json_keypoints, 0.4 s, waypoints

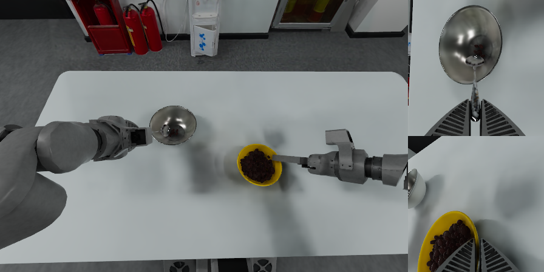R 545 -173 38, 39 64 -67, 20 -77 -61, 5. L 596 286 127, 54 -5 -84, -84 -6 -53, 15. Camera 303 98 642, 48 -3 -88, -3 -100 2
{"right": {"points": [498.4, -249.7, 118.5, 542.3, -163.9, 45.9, 547.3, -183.0, 30.7]}, "left": {"points": [531.6, 292.0, 228.0, 581.3, 285.1, 117.7, 610.5, 287.1, 136.2]}}

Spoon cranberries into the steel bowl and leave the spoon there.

{"right": {"points": [498.5, -249.8, 118.4, 542.8, -165.9, 44.4, 546.8, -181.2, 32.1]}, "left": {"points": [557.4, 293.9, 240.0, 596.0, 273.7, 127.7, 613.9, 279.1, 134.7]}}
